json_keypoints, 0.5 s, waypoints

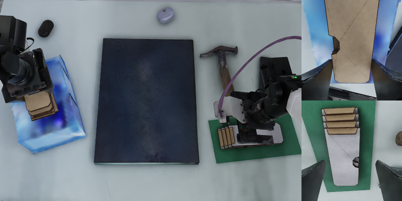R 271 -262 70, 0 33 -95, 100 6 3, 83. L 317 303 166, 33 13 -93, 36 -93 0, 62. Camera -4 2 880, 39 1 -92, 2 -100 0
{"right": {"points": [270.4, -301.4, 183.1, 219.3, -265.7, 68.3, 322.3, -259.1, 70.9]}, "left": {"points": [277.0, 287.3, 278.1, 331.9, 264.5, 166.1, 302.5, 340.8, 166.0]}}

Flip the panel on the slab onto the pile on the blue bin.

{"right": {"points": [259.3, -300.4, 164.9, 202.6, -265.9, 52.1, 306.3, -256.2, 51.0]}, "left": {"points": [275.0, 287.6, 276.9, 325.8, 270.2, 164.0, 300.7, 335.1, 164.2]}}
